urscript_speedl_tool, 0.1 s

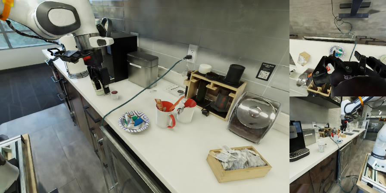R -171 298 519, 17 98 -13, -65 21 73, 78. Camera 510, 1 53 85, 100 -2 0

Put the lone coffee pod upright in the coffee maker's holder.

speedl(in_tool([-0.097, 0.105, 0.038, -0.30, -0.31, -0.55]), a=5)
rq_move(27)
